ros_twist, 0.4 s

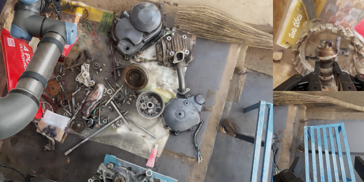R 370 -459 446, 50 1 -87, 2 -100 -1, 88. L 699 605 62, 8 13 -99, -88 -46 -13, 25. Camera 265 75 1532, 16 4 -99, 27 -96 0

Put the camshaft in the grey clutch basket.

right_twist: {linear: {x: 0.000, y: 0.000, z: 0.000}, angular: {x: 0.00, y: 0.00, z: 0.00}}
right_gripper: {position: 0.088}
left_twist: {linear: {x: 0.001, y: 0.001, z: 0.000}, angular: {x: 0.00, y: 0.00, z: 0.00}}
left_gripper: {position: 0.040}
